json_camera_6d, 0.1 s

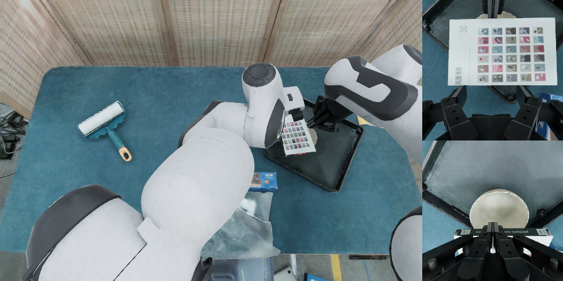R 328 -55 816, -31 38 87, 16 92 -35, 1. L 206 -33 819, 32 32 89, 17 91 -39, 70. Camera 863, 1 -37 -93
{"right": {"position": [0.328, -0.055, 0.816], "rotation": [0.937, -0.032, 0.347, 0.160, 0.925, -0.345], "gripper": 0.001}, "left": {"position": [0.206, -0.033, 0.819], "rotation": [0.931, -0.274, -0.240, 0.166, 0.906, -0.389], "gripper": 0.070}}

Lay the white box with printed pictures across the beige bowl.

{"right": {"position": [0.326, -0.053, 0.828], "rotation": [0.926, -0.037, 0.375, 0.187, 0.909, -0.373], "gripper": 0.000}, "left": {"position": [0.244, -0.040, 0.829], "rotation": [0.931, -0.281, -0.232, 0.182, 0.910, -0.372], "gripper": 0.070}}
